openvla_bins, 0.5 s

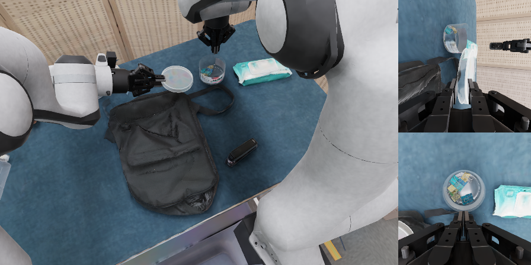R 55 -291 876, 2 47 88, 97 -23 11, 1. L -132 -170 839, 87 -10 48, 36 -55 -76, 16. Camera 805, -1 -47 -88

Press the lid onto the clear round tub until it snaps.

128 128 128 128 128 128 0 185 64 184 125 129 146 1
